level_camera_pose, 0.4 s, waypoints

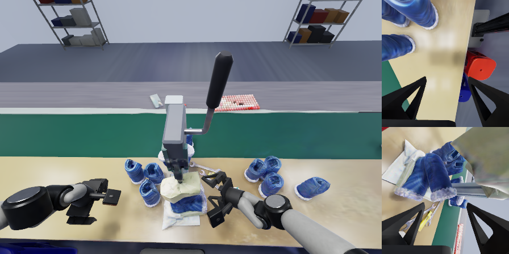R 54 564 184, -73 53 44, -27 -81 52, 90. L -337 575 133, 2 100 -1, -2 -1 -100, 89. Camera 739, -1 76 65, 100 2 0
R514641296427553544473419552090 L416644283502600499498499400089

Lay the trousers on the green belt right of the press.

R514642295429554544472420553089
